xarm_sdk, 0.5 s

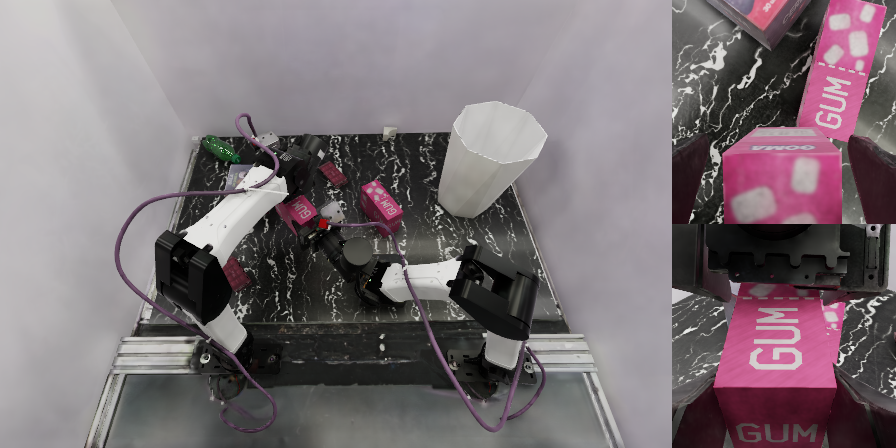R 295 149 214, 76 64 13, 64 -77 -1, 54. L 374 221 206, 56 49 -67, 63 -78 -4, 92. Camera -103 45 850, 51 4 -86, 3 -100 -2
right.set_servo_cartesian([295.3, 148.9, 214.0, -4.5, -82.4, -135.5])
right.set_gripper_position(493)
left.set_servo_cartesian([374.2, 220.9, 206.1, -176.5, -47.5, 36.4])
left.set_gripper_position(845)

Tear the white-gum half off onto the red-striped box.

right.set_servo_cartesian([292.5, 147.8, 205.8, 6.7, -84.6, -146.2])
right.set_gripper_position(121)
left.set_servo_cartesian([375.0, 220.3, 210.0, -177.3, -49.4, 38.3])
left.set_gripper_position(850)
